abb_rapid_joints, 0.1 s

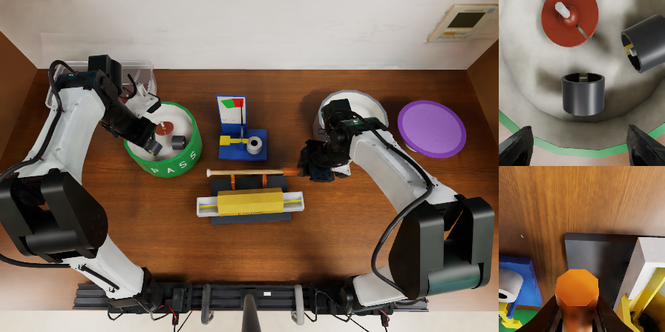R joints 9 99 69 -54 -21 97, 316 -137 109, 4 38 -93, -100 -5 -7, 20. L joints 7 109 95 -67 2 33, 394 293 156, 15 -3 -99, -44 -90 -4, 62. Camera 43 1 785, 39 1 -92, 1 -100 0
T_ROB_R: MoveAbsJ [8.9,98.8,68.7,-54.0,-20.8,97.3], vmax, fine, tool0;
T_ROB_R: g_MoveTo 19.7;
T_ROB_L: MoveAbsJ [7.5,108.8,95.1,-67.4,2.1,33.1], vmax, fine, tool0;
T_ROB_L: g_MoveTo 62.0;

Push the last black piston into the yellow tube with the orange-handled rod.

T_ROB_R: MoveAbsJ [12.0,98.9,68.4,-52.4,-19.6,101.2], vmax, fine, tool0;
T_ROB_R: g_MoveTo 7.2;
T_ROB_L: g_MoveTo 61.9;
